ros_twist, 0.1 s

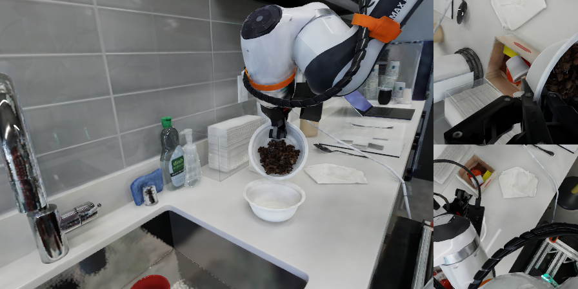R 415 -150 188, 20 -65 -73, -21 70 -68, 7. Camera 100 450 385, 65 -69 -32, -74 -67 -5

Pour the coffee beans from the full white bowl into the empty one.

twist: {linear: {x: -0.014, y: 0.055, z: 0.024}, angular: {x: -0.44, y: -0.14, z: -0.01}}
gripper: {position: 0.007}
